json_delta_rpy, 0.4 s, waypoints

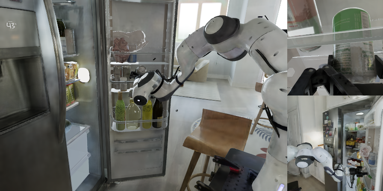R 797 -338 1023, 58 -78 25, 76 62 18, 67. Camera 76 626 1242, 56 -77 -30, -80 -59 3

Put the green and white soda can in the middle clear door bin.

{"arm": {"position": {"x": 17.4, "y": -13.1, "z": -12.7}, "rotation": {"roll": 13.0, "pitch": 15.8, "yaw": 3.8}, "grip": 0.31}}
